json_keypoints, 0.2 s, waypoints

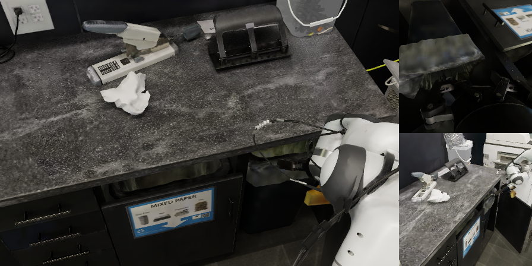R 540 -445 -126, 75 6 -66, 23 91 35, 88. Camera -7 204 1036, 53 -31 -79, -51 -86 0
{"arm": {"points": [450.4, -452.5, -46.1, 527.3, -493.9, -144.5, 552.4, -395.6, -106.8]}}

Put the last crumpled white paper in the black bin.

{"arm": {"points": [424.0, -378.7, 31.1, 491.6, -415.9, -75.5, 518.9, -318.7, -37.5]}}
